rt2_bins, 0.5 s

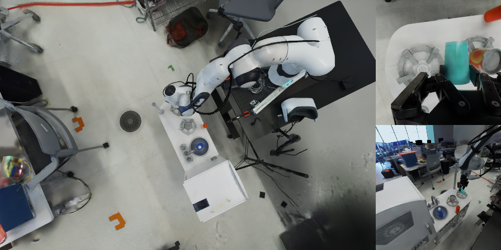R 624 -68 125, -11 25 -96, 12 97 23, 46. Camera 683 155 1511, -3 -8 -100, -92 40 0

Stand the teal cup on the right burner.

0 125 128 126 132 128 132 235
